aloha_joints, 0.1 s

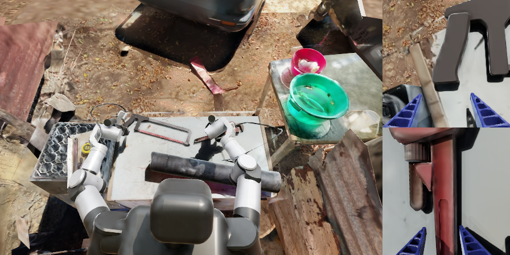R joints -74 -28 61 -41 -55 61 16, 578 -196 26, 36 -16 -92, -90 -33 -29, 40. L joints -48 50 -29 -58 49 53 100, 584 398 60, 56 6 -83, -29 -92 -26, 58. Camera 23 -49 1208, 45 1 -89, 3 -100 0
[-0.842, 0.866, -0.512, -1.005, 0.856, 0.926, 1.737, 0.56, -1.288, -0.489, 1.068, -0.722, -0.966, 1.072, 0.281, 0.38]

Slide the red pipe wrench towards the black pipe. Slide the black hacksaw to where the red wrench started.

[-0.846, 0.853, -0.519, -0.987, 0.840, 0.899, 1.743, 0.57, -1.288, -0.489, 1.068, -0.722, -0.966, 1.072, 0.281, 0.38]
